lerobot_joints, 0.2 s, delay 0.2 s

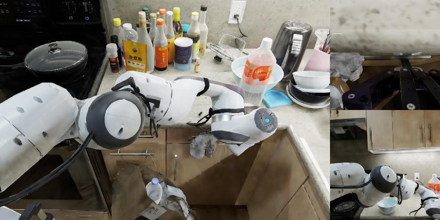R joints -15 82 -38 -55 85 128 87, 705 -420 -95, 47 16 -87, 33 -94 0, 0. Camera 33 -372 655, 68 26 -68, 35 -94 0
{"j1.pos": -15.1, "j2.pos": 82.1, "j3.pos": -38.2, "j4.pos": -54.8, "j5.pos": 84.8, "j6.pos": 127.6, "j7.pos": 87.1, "grip.pos": 0}

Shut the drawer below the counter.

{"j1.pos": -11.8, "j2.pos": 64.3, "j3.pos": -40.3, "j4.pos": -79.1, "j5.pos": 83.6, "j6.pos": 123.6, "j7.pos": 75.7, "grip.pos": 49}
